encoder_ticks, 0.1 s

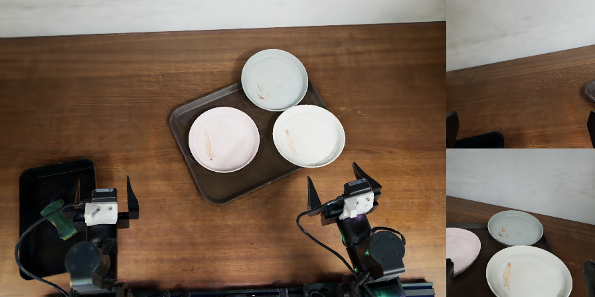R joints 7 -1 0 -6 -4 -5, 240 -203 193, 98 19 -8, 20 -97 11, 94. L joints 3 1 2 -6 -2 14, 244 264 191, 99 9 -11, 6 -97 -23, 94. Camera 35 22 916, 35 -1 -94, -4 -100 -1
2123,2037,2054,1980,2002,1987,94,2082,2057,2067,1977,2026,2202,94

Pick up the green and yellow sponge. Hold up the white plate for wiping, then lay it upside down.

2108,2110,2109,1970,1993,2018,86,2101,2088,2098,1964,2022,2187,94
